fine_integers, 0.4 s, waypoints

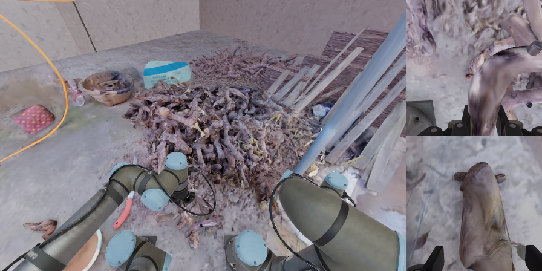R 203 -710 173, -2 -24 -97, -94 -32 10, 87. L 171 36 318, -10 2 -100, -5 -100 -2, 29. Camera -114 -67 1073, 70 0 -71, 0 -100 0
20322,-71048,17340,23874,-16921,1830,8707,17083,3630,31804,-31184,762,1503,2860

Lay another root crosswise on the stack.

20338,-71056,17348,23875,-16908,1823,8717,19156,-3333,21766,-30163,7824,3087,2
